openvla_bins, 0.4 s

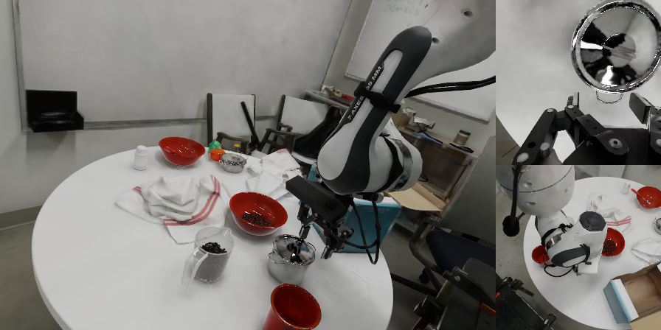R 156 194 702, -22 89 41, -56 -46 69, 65. Camera 485, 24 -88 -41

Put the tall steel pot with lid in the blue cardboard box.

128 128 127 128 128 128 195
